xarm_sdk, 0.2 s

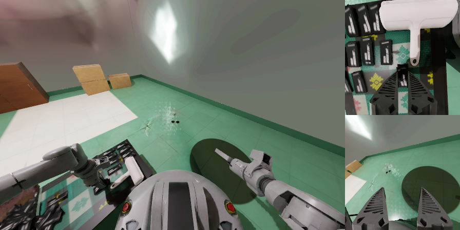R 343 -278 223, 78 -1 -62, -32 -86 -39, 119. L 276 466 29, 3 2 -100, -79 -62 -4, 32. Base. Camera 40 28 733, 81 0 -59, 0 -100 0
right.set_servo_cartesian([343.0, -278.2, 222.9, -148.1, -42.8, -43.5])
right.set_gripper_position(841)
left.set_servo_cartesian([275.9, 465.6, 28.9, -178.0, 0.2, -51.8])
left.set_gripper_position(225)
base.move(0.0, 0.0, 0.0)

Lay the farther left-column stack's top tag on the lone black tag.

right.set_servo_cartesian([343.0, -278.2, 223.0, -148.1, -42.8, -43.5])
left.set_servo_cartesian([279.4, 464.5, 29.5, -177.9, 0.0, -51.8])
left.set_gripper_position(189)
base.move(-0.3, 0.0, 0.0)
